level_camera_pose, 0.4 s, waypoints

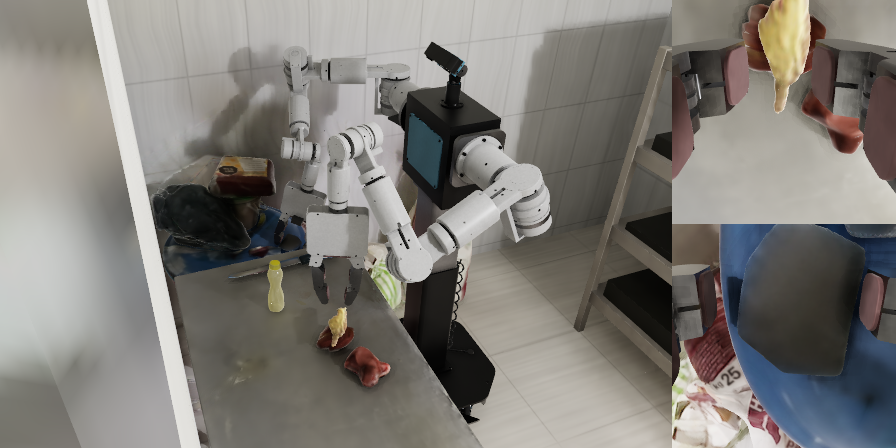R -171 1388 1875, -23 97 9, -92 -25 31, 101. L 2 1072 1209, -2 100 -3, 100 1 -9, 53. Camera 1232, 0 56 83, 100 0 0
R457847719477597509408475531101 L501768552498600497600501491053

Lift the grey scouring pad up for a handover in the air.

R457847719472595510409470529101 L500768552499600497600501492053
